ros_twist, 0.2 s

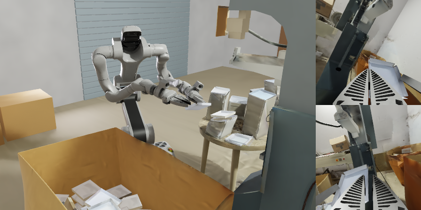R 515 208 290, 86 50 -12, 47 -86 -20, 19. L 486 333 262, 100 -2 -3, 0 -87 49, 0. Base. Camera 1901 -395 832, -90 28 -34, 29 96 0

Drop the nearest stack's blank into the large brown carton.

right_twist: {linear: {x: 0.055, y: 0.017, z: -0.007}, angular: {x: 0.01, y: 0.03, z: -0.03}}
right_gripper: {position: 0.020}
left_twist: {linear: {x: 0.000, y: 0.000, z: 0.000}, angular: {x: 0.00, y: 0.00, z: 0.00}}
left_gripper: {position: 0.000}
cmd_vel: {linear: {x: 0.000, y: 0.000}, angular: {z: 0.00}}
